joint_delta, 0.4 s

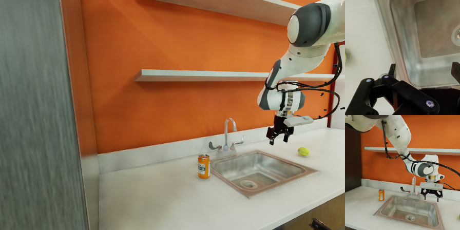R joints -25 31 -14 -107 15 148 -41, 547 -426 223, 18 -11 -98, 18 98 -8, 88. Camera -45 454 522, 91 -39 -13, -40 -92 -4

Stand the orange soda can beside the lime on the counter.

R570437484413470528573499
